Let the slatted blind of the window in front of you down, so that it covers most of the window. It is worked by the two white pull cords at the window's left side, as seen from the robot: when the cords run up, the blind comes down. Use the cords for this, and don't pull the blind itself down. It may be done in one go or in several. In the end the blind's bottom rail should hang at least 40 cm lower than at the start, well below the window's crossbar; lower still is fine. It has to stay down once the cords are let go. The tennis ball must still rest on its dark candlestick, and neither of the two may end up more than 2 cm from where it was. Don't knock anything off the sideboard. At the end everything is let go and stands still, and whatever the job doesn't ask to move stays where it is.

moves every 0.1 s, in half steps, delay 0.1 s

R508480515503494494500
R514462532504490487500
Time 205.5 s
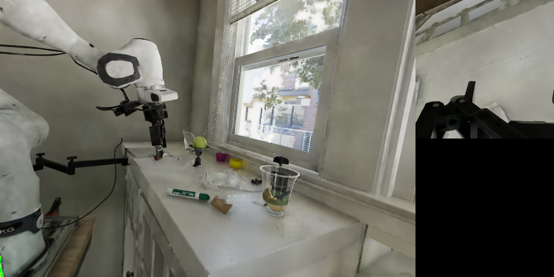C507 R465539419519597515490487599088e347451358

R528434561508480477500
R534410584509472470500
R540400601510468466500
R543400606510466466500
R543416603509468470500
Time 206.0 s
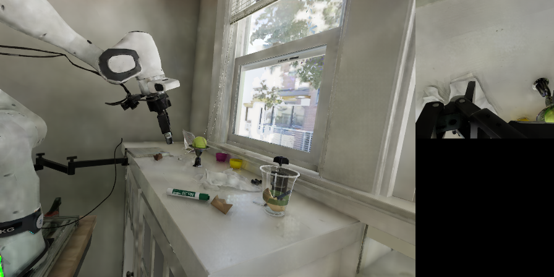C507 R471525432534591524475484595088e348450357

R543432598506472473500
R543446589506474476500
R544452590505474477500
R544456590505474477500
R544456590506476479500
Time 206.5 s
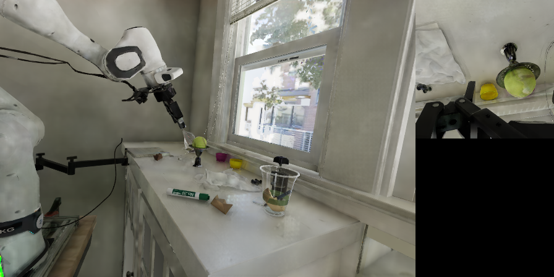C507 R477515448544583534458486590088e353448358

R544460593506476479500
R546462597506474476500
R544466596506476476500
R546470597506476476500
R547472599505476477500
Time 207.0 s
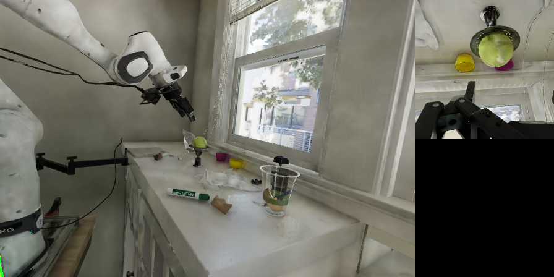C507 R484509463551574544445489583088e363444362

R547472599505476477500
R547474599503476476500
R546478595503476476500
R541482585504478479500
R538484574504482481500
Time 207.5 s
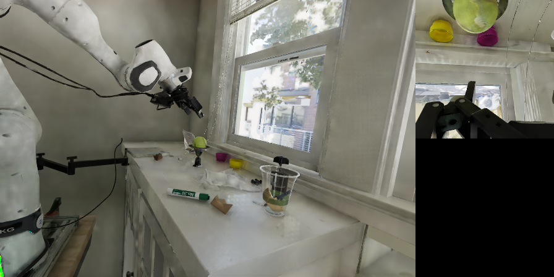C507 R490506479554565553434494575088e374441368

R532486554502486486500
R530486544501488487500
R527486539500490489500
R524484536501490490500
R521486533501490490500
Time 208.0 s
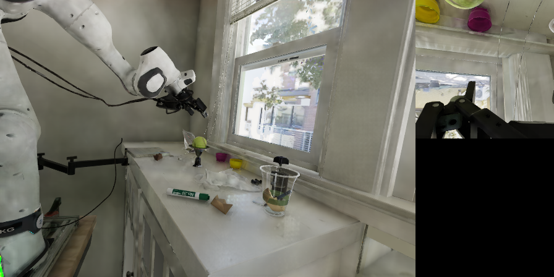C507 R493505486555561557430496571088e381441372

R519486532501492490500
R519488529501492490500
R519488529501492490500
R519488526500492492500
R516488521501494493500
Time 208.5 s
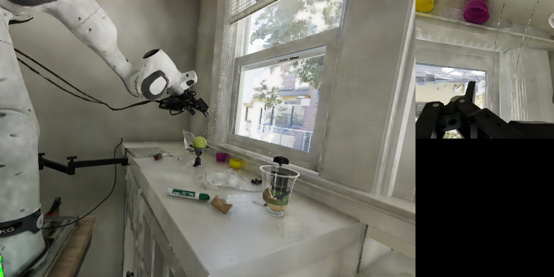C507 R495505489555559559427498569088e384441374

R513488515500496494500
R512488511
R510488510
R510488510
R509490508
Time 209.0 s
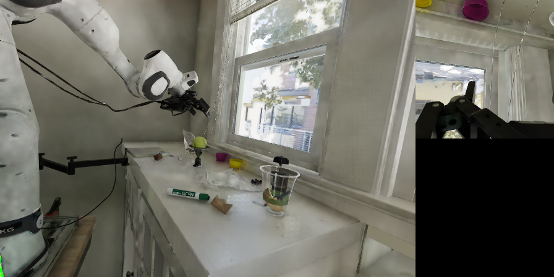C507 R495504491555558560427499568088e386441375

R507494507
R506498503
hold
hold
hold
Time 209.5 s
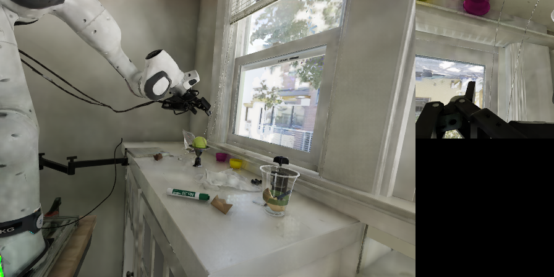C507 R497504491555557560426500568088e387441376

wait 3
R512506514
R526510527
R547518547
R563526562
R567526563
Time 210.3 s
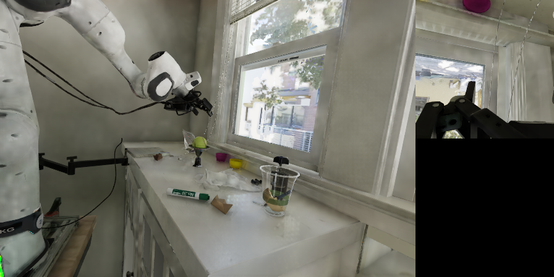C507 R500505496555558560425502566088e392442379

R563524559504504504500
R550516546504504504500
R537508537504504504500
R522502526506504503460
R515498514506504503460
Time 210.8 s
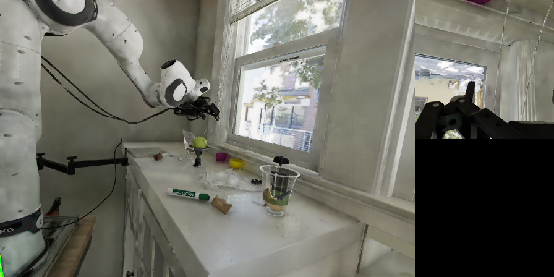C507 R508509504555558560425502566085e401444385

R509496505504504504460
R504496501504504504460
R503496500503504503460
R503498500503504503460
R501500499503504503460
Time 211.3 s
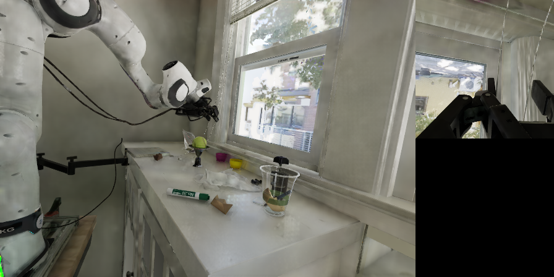C507 R509509505555557561425501567042e403445386

R503500497502504504460
R503500497500502503460
R501500499501502501460
hold
hold
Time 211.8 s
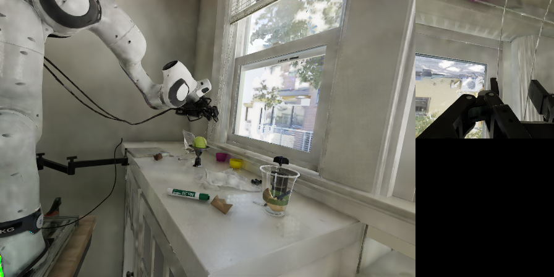C507 R509509505555557561426500568042e403445386

hold
hold
R501484501
R504468501500500497490
R506438503504500496490
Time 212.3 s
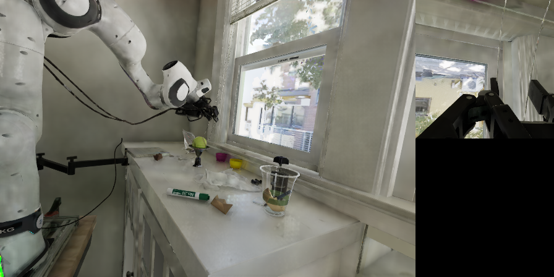C507 R509508505556557561427499568042e402444386

R509408503504500493490
R513374501505500491490
R516352501505500488490
R517338499505498488490
R517336502507498487490
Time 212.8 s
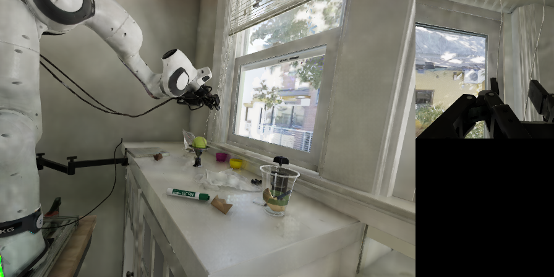C507 R511488506559551563428498569042e399443384

R516338504507496487490
R514342505507496487490
R514344505505496488490
R513344507505496488490
R513342507507496487490
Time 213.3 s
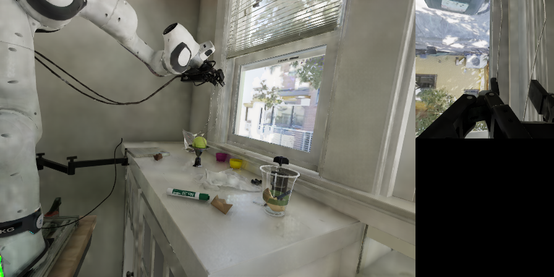C507 R514459507562543565428498570041e397443382

R512342508507496487490
R512342511507496487490
R512342514507496487490
R515342516507496487490
R516342518507496487490
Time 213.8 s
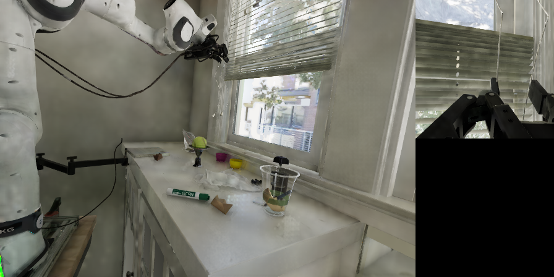C507 R516431506565534568429498570041e398443383

R516340521507496487490
R516338523507496487490
R515350525508496488490
R514362526508496488490
R511390527508496491490
